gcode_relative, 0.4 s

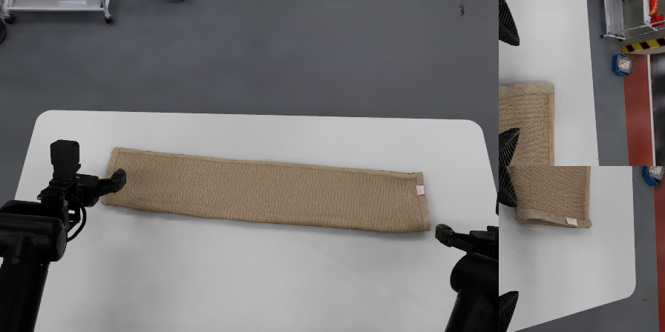R 524 -450 81, 63 1 -78, 0 -100 -1, 95. L 643 384 54, 75 -5 -65, -7 -100 0, 95. Camera 139 2 1080, 45 2 -89, 5 -100 0

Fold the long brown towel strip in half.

T2 G91 G1 X-12.6 Y-6.5 Z-14.2 A0.0 B3.6 C1.7 S95.4
